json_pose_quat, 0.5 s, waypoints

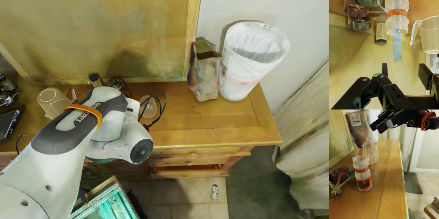R 208 451 209, -1 88 -48, -100 -1 0, 50. Camera 167 -7 820, 30 43 -85, 81 -58 -1
{"arm": {"position": [0.208, 0.451, 0.209], "rotation": [0.357, -0.611, 0.607, 0.362], "gripper": 0.050}}

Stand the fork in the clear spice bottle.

{"done": true}
